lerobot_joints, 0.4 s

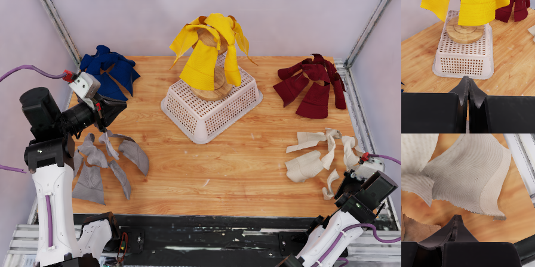R joints -48 28 16 -32 -18 -16, 159 -416 58, 69 -30 -66, -41 -91 -1, 0. L joints 16 53 60 -23 60 14, 279 238 335, 70 -70 -14, -70 -71 0, 0. Camera -170 13 951, 51 3 -86, 2 -100 -2
{"right_j1.pos": -47.9, "right_j2.pos": 28.4, "right_j3.pos": 16.3, "right_j4.pos": -31.9, "right_j5.pos": -18.0, "right_j6.pos": -16.2, "right_grip.pos": 0, "left_j1.pos": 15.8, "left_j2.pos": 52.9, "left_j3.pos": 59.6, "left_j4.pos": -23.2, "left_j5.pos": 59.5, "left_j6.pos": 14.3, "left_grip.pos": 0}

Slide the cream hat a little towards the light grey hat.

{"right_j1.pos": -46.5, "right_j2.pos": 29.7, "right_j3.pos": 14.4, "right_j4.pos": -28.7, "right_j5.pos": -15.8, "right_j6.pos": -14.9, "right_grip.pos": 0, "left_j1.pos": 15.8, "left_j2.pos": 52.9, "left_j3.pos": 59.6, "left_j4.pos": -23.2, "left_j5.pos": 59.5, "left_j6.pos": 14.3, "left_grip.pos": 0}
